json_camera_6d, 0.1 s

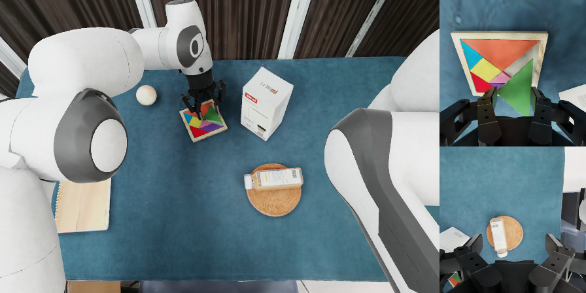R 254 35 585, 3 40 91, -5 91 -40, 85. L -33 -104 945, 18 73 66, 92 -37 15, 45. Camera 871, -2 -41 -91
{"right": {"position": [0.254, 0.035, 0.585], "rotation": [0.998, 0.036, -0.049, -0.053, 0.914, -0.403], "gripper": 0.085}, "left": {"position": [-0.033, -0.104, 0.945], "rotation": [-0.350, -0.575, 0.740, 0.919, -0.365, 0.150], "gripper": 0.045}}

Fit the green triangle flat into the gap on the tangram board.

{"right": {"position": [0.254, 0.035, 0.585], "rotation": [0.998, 0.036, -0.049, -0.053, 0.914, -0.403], "gripper": 0.085}, "left": {"position": [-0.033, -0.103, 0.957], "rotation": [-0.348, -0.574, 0.741, 0.919, -0.365, 0.149], "gripper": 0.020}}
